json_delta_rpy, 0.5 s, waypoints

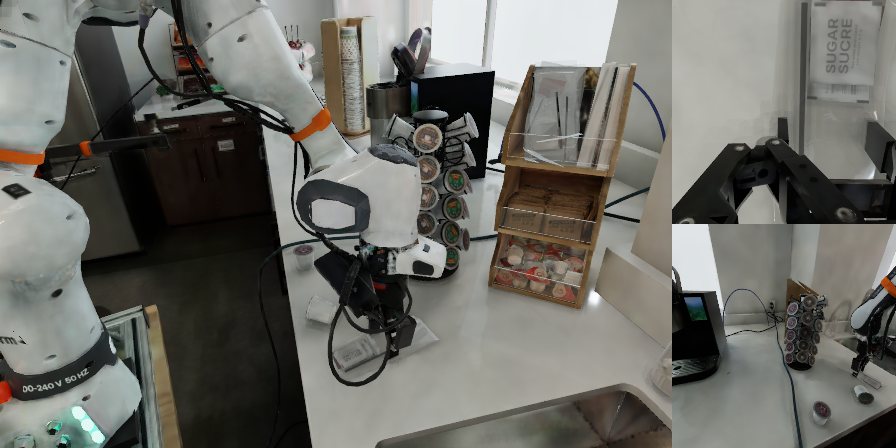R 456 -88 13, -7 0 -100, 0 100 0, 57. Camera 181 -559 551, 35 80 -48, 90 -44 -8

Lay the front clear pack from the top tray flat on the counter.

{"arm": {"position": {"x": 4.4, "y": -4.4, "z": -1.7}, "rotation": {"roll": -0.3, "pitch": -1.9, "yaw": -0.2}, "grip": 0.90}}
